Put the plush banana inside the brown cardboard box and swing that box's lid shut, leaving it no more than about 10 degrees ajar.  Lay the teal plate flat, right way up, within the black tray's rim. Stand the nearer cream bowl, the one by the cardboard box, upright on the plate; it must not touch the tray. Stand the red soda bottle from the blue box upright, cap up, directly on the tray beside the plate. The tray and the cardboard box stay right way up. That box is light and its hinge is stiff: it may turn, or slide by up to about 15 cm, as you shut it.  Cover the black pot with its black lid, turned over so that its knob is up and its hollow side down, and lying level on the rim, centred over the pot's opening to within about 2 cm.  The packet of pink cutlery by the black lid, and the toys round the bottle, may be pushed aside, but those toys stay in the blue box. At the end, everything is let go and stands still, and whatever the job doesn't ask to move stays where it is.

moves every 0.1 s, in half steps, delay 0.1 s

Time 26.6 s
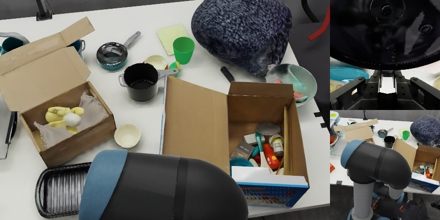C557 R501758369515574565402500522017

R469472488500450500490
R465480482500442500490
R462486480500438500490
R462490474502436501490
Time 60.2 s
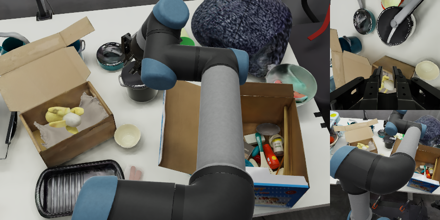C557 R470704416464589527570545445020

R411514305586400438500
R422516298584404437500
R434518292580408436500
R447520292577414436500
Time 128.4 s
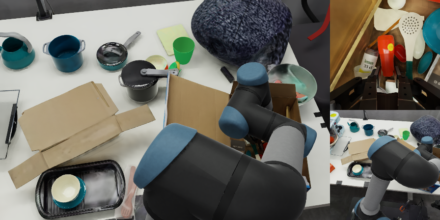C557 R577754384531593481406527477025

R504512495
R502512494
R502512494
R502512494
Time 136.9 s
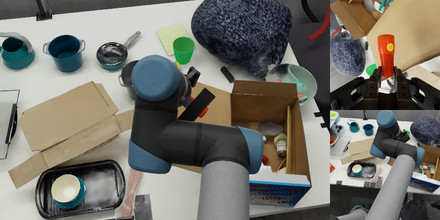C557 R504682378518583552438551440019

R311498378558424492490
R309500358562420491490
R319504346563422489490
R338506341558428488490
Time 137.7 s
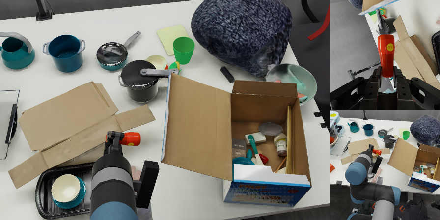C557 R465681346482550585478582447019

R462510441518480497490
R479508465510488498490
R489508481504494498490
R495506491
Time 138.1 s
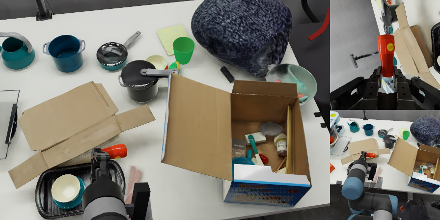C557 R461682339476543587483586452019

R498506496
R498506499
R500506500
R500504500
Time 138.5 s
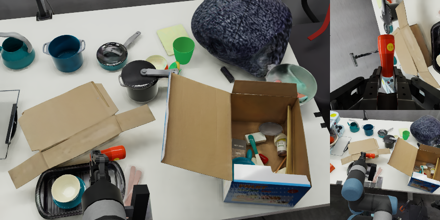C557 R461682339475543587484586452019

hold
R499510504497500500490
R490526515492496504490
R479554529482492509490
R466586545475486516490
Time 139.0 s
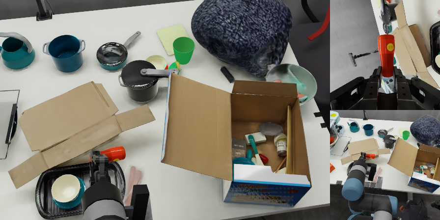C557 R460684339474545586484585450019

R456618557463482524490
R450646565454478532490
R447668565445476543490
R448678561439476553490
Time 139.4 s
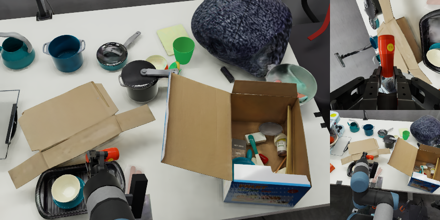C557 R454699346462554575481575436019

R453680552436478564490
R459672541434480572490
R469654532436484579490
R478632524439488585490
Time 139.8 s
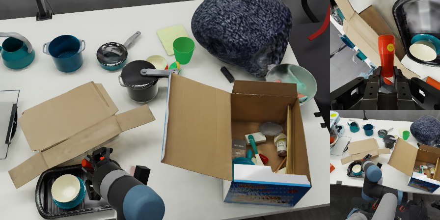C557 R448721352441559554472548417019

R489608517444494586490
R497584513449498585490
R507560511456502580490
R512542510462506572490
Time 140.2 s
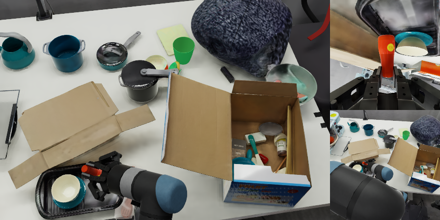C557 R446734354420546540464516408019

R515526507472506560490
R515516507479506545490
R512508504487504528490
R509504505492504517490
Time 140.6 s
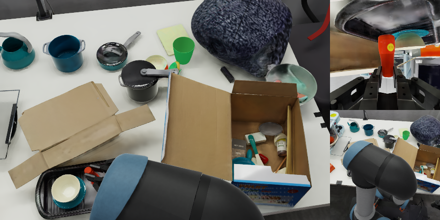C557 R448737355412530537460497408019

R505502504495502509490
R505502504
R503500503
R503500503
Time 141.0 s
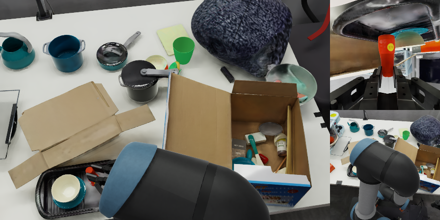C557 R448737355411528537460494409019

hold
hold
hold
hold
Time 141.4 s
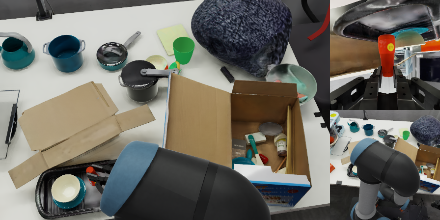C557 R449737355411528537460493409019

R500510500
R503532500501498498490
R501542498
R501538498
R501528498
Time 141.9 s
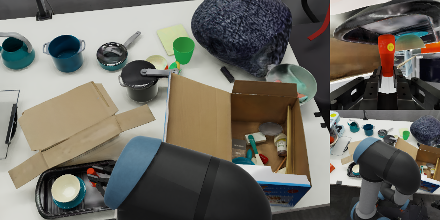C557 R449741355411528537460493409019

R500516500
R502508501
R502504501
hold
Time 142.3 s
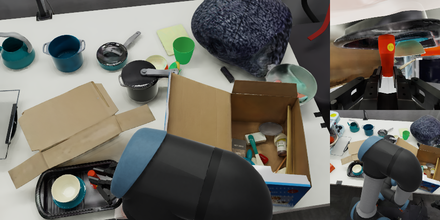C557 R449743355411528536460493408019

hold
R500504500
R500504500
R500506500
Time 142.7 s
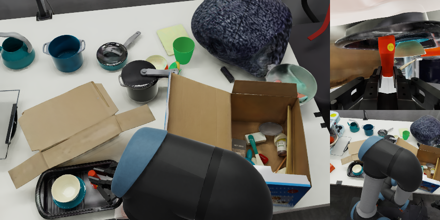C557 R449743355411528537460494408019

R500506500
R500506500
R500506500
R500508500
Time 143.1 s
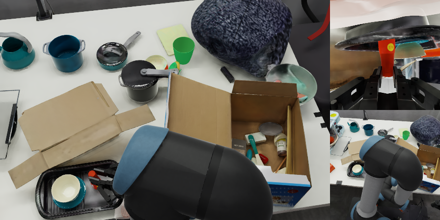C557 R449744355411528537460494408019

R500508500
R500508500
R500500500
hold
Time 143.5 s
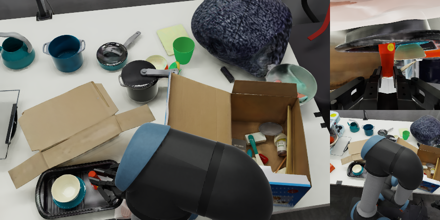C557 R449744355411528537460494408019

R500498500
R500496500
R500494500
R500494500
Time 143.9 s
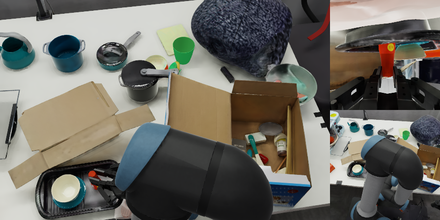C557 R449744355411528537460494408019

R500494500
R500496500500500500526
R500496500500500500526
R500496500500500500526
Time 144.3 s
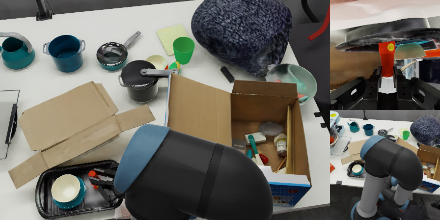C557 R449744355411528537460493408019

R500496500500500500526
R500498500500500500524
R500498500500500500510
hold
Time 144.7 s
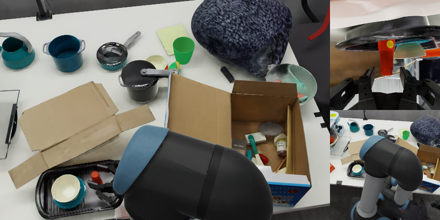C557 R449744355411528537460493408045

hold
hold
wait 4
R518474494
R523466490
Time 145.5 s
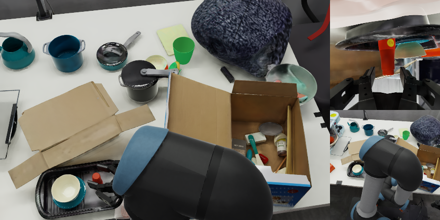C557 R449743355411528537460494408045

R538442485
R538438482
R529450483
R518466487
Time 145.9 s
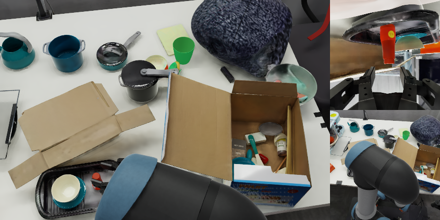C557 R453738354411528537460494408045

R509482489
R503490493
R501496496
hold
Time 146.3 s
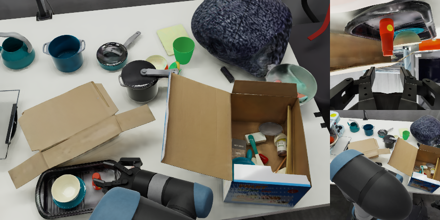C557 R455735353411528537460494408045

hold
hold
hold
hold
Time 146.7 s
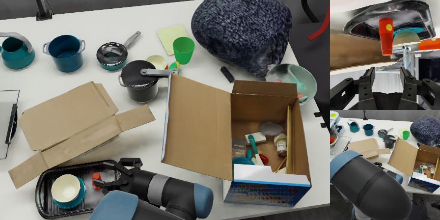C557 R455735353411528537460494408045

hold
hold
hold
hold
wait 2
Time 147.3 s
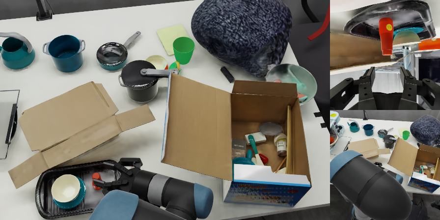C557 R455735353411528537460494408045

hold
hold
hold
hold
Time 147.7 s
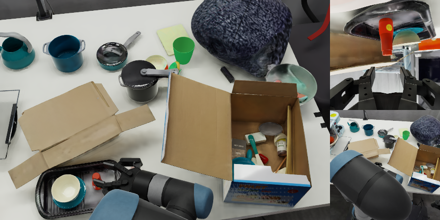C557 R455735353411528537460493408045

done
